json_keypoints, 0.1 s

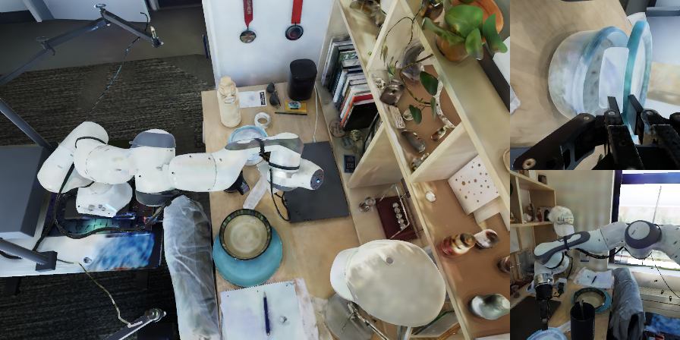R 611 102 127, -48 66 -58, -33 47 82, 15. Camera 543 -564 1273, 3 46 -89, 100 -7 0
{"arm": {"points": [667.9, 22.5, 196.1, 616.6, 93.9, 112.5, 604.8, 110.5, 141.4]}}

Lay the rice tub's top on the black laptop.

{"arm": {"points": [670.3, 21.9, 193.7, 616.7, 97.8, 117.0, 610.1, 107.0, 133.5]}}
